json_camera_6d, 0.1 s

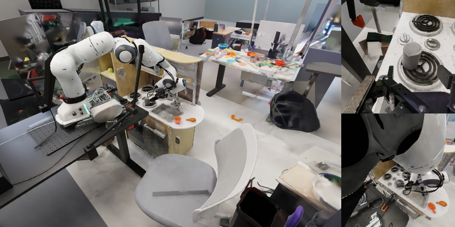R -149 -136 1522, -75 25 62, 42 -54 73, 76. Camera 903, 1 -80 -60
{"arm": {"position": [-0.149, -0.136, 1.522], "rotation": [-0.514, -0.806, -0.294, 0.423, -0.536, 0.730], "gripper": 0.076}}

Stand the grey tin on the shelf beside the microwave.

{"arm": {"position": [-0.167, -0.129, 1.542], "rotation": [-0.506, -0.814, -0.285, 0.453, -0.532, 0.715], "gripper": 0.076}}
